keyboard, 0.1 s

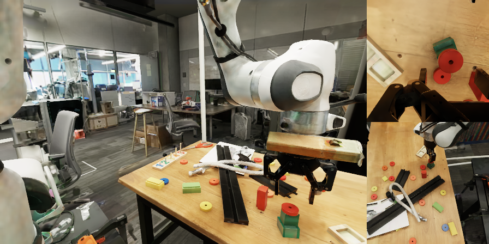R 258 278 388, 1 100 0, -86 0 51, 62. Camera 375, -1 22 98, 100 3 0

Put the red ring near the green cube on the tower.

> d8 f3 w13 q7
